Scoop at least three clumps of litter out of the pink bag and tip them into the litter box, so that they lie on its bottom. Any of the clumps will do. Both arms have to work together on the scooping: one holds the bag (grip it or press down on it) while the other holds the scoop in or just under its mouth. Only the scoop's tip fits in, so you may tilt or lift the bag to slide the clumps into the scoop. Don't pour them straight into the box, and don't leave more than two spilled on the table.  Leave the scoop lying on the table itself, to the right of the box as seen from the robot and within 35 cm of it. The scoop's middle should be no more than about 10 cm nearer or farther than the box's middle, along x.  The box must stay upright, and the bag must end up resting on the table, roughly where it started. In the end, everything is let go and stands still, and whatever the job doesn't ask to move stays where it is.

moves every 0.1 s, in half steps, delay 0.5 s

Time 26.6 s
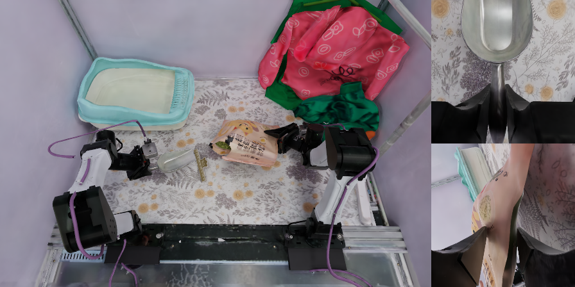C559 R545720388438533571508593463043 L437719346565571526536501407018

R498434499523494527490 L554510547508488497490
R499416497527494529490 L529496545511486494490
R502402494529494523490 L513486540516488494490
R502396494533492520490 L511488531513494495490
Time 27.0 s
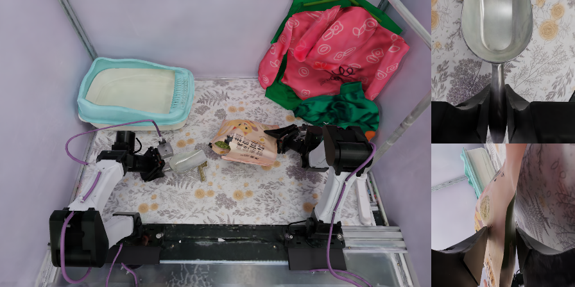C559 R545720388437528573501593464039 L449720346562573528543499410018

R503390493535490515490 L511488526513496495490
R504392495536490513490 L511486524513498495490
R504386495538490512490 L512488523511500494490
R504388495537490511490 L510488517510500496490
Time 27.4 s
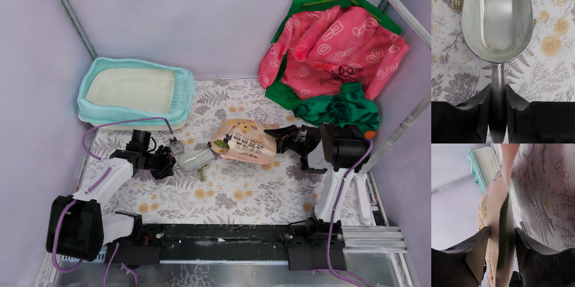C559 R545719389437524574494593464038 L455723348560575529547497412018

R505392493535488510490 L508490512508502497490
R506392492535488510490 L507494505
R504392491535488509490 L504496502
R504394491535488509490
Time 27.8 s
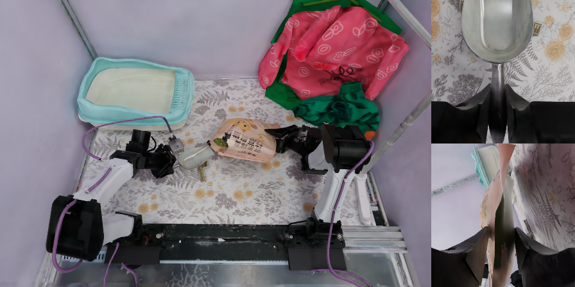C559 R545717388437522574492593465037 L455723350560573532549499413018

R502398490535488509490
R499404491535488509490
R499412491535488509490
R499414491534488508490
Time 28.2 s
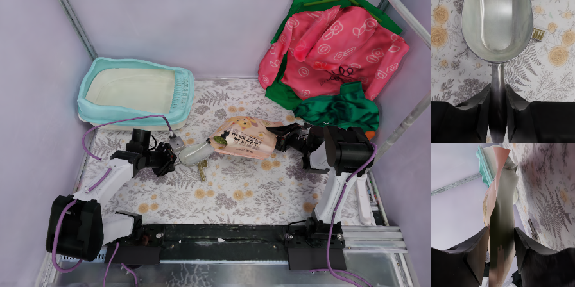C559 R546713389437521574492594466036 L456722352561571535548501413018

R499414491535488509490
R499414491535488509490
R499416493534490508490
R498424495533490505490
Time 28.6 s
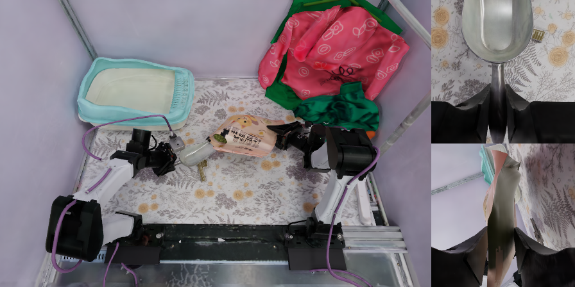C559 R546711388437521574492594467036 L456722352561571535548501413018

R495438496532492502490
R496454498528494501490
R498470504522500499490
R501480507519502497490
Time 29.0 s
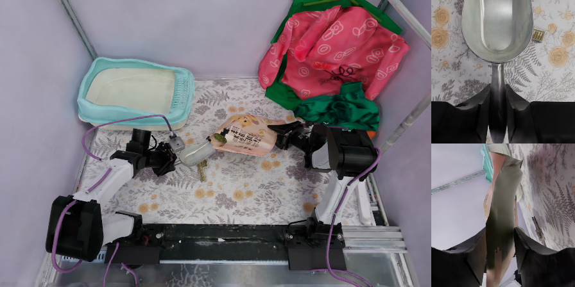C559 R547709388435518574490594468036 L456722352561571535548501413018

R505488509514504497490
R503494508510504498490
R503498508505504498490
R504504506
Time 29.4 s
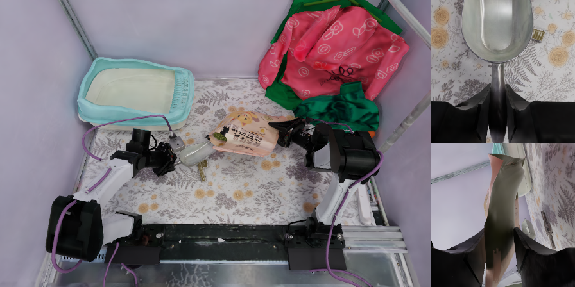C559 R546702386431511571489596475036 L456722352561571535548501413018

R504508506
R504510506
R504510506
R504510506
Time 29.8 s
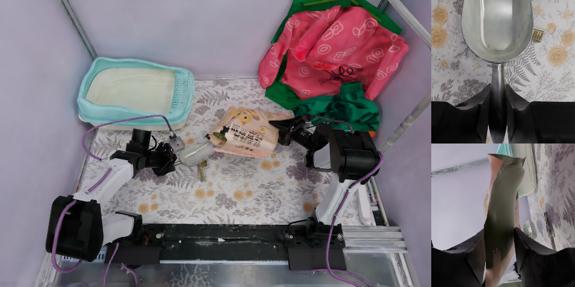C559 R546700386431506572489598481036 L456722352561571534548501412018

R502508505
R503508503
R501504503
hold
hold
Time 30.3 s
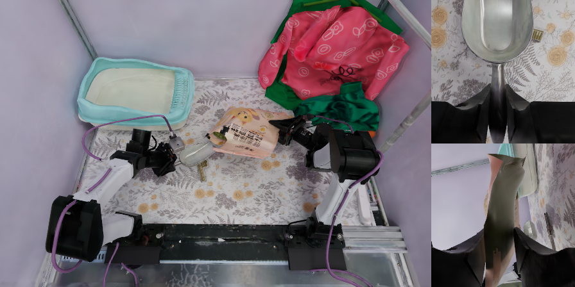C559 R546700387431506572489598482036 L456722352561571534548501412018

hold
hold
hold
hold
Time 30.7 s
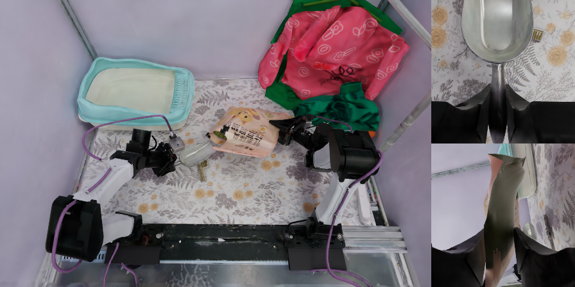C559 R547701387432507573489598481036 L456722352561571534548501412018

hold
hold
hold
hold
R498490499503500497490 L514500488501496498490
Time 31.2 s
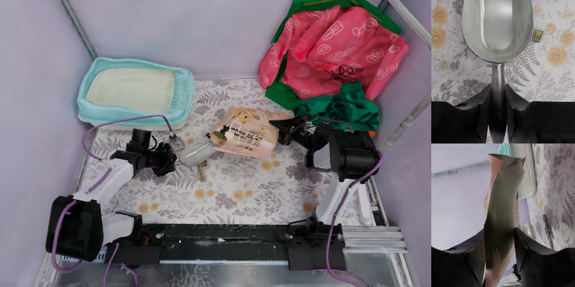C559 R547701387432507573490598481036 L456722352561571534548501412018

R496484498507500494490 L525500476504490495490
R493464497514498487490 L545500476505486493490
R488442493524498480490 L553506483505480493490
R482422490531498474490 L555510514502478496490
R479410489537496470490 L552512535501476498490
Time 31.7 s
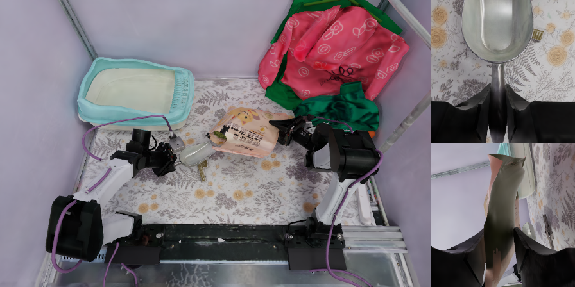C559 R547701387432508573490597480036 L457722351561571534548501412018

R471418486533496468490 L529510540502476501490
R466430483529494467490 L510502539504478502490
R464434483527496466490 L500488537509482499490
R464434483527498466490 L499486534510484498490
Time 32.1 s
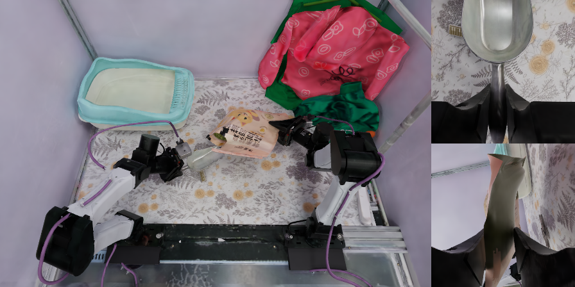C559 R547699387433509574496599484036 L467720345565568534546501411018

R465432485527498466490 L499488532509488499490
R465430485527498466490 L498488530509488499490
R467430486529498467490 L498490525509490499490
R471436488526500470490 L499494519506494500490
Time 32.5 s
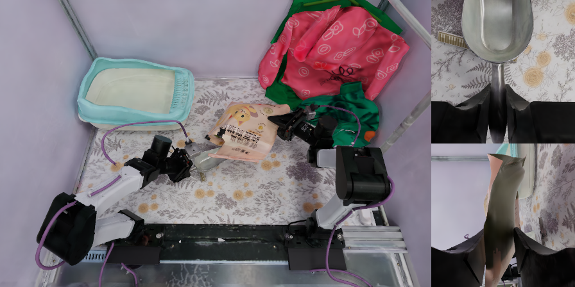C559 R543690384433509573509600497036 L471723346563570534550498413018

R477442488524500473490 L498498510
R483452493520500483490 L498500504
R486454496520500484490
R486452496521498487490
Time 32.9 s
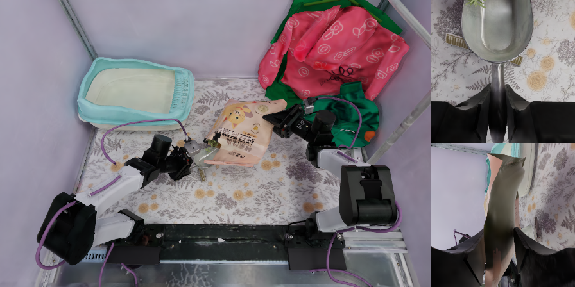C559 R538682381433512573526596508036 L471722349562568539553500415018

R483444495523498486490
R483442493525496487490
R483444493525496487490
R483444493523496486490
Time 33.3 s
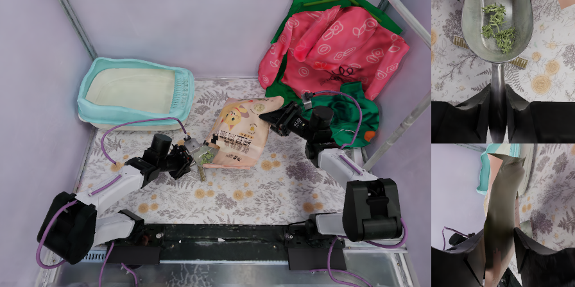C559 R536680380434516574535593511036 L471722351561568541555502416018

R485448494523498488490
R489452495522498490490
R493458497520498493490
R494460500518498494490
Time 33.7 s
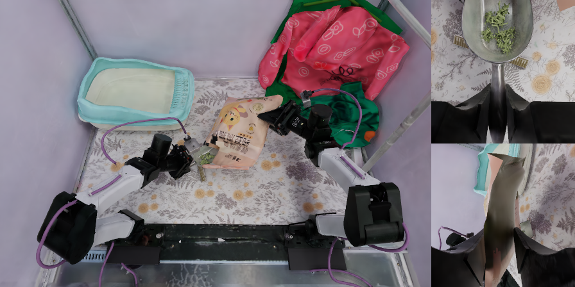C559 R534677379435517574539591514036 L471722351560568541555502416018

R494460500518498494490
R494460500519498495490
R494462500517498496490
R494468498513498499490
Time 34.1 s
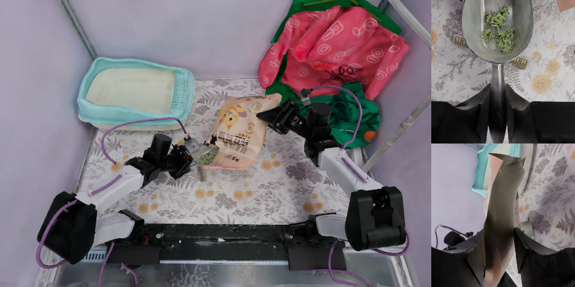C559 R533676378435518574542589515036 L471722351560568541555502416018

R496474500510498502490
R497482501506498502490
R497490501
R497492501
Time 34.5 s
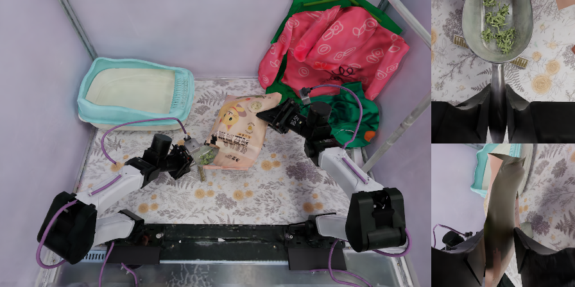C559 R533675378435517574545587519036 L471722351560568541555502416018

R497494501
R498496499
R498496499
R498496499
